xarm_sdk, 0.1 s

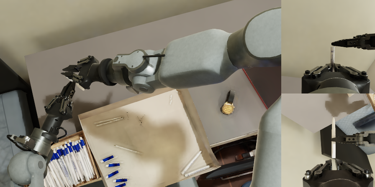R 539 84 273, 45 69 -57, -80 59 8, 12. L 519 73 222, 76 -65 -5, -54 -67 50, 9. Camera 152 -24 1248, 25 -8 -96, -32 -95 0
right.set_servo_cartesian([538.8, 83.6, 273.3, 171.8, 54.9, -133.1])
right.set_gripper_position(119)
left.set_servo_cartesian([519.0, 72.6, 222.4, 95.1, -59.9, 45.2])
left.set_gripper_position(86)

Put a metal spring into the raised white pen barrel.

right.set_servo_cartesian([537.7, 84.2, 273.3, 171.7, 54.9, -133.0])
right.set_gripper_position(176)
left.set_servo_cartesian([519.0, 72.6, 222.4, 95.2, -59.9, 45.2])
left.set_gripper_position(0)
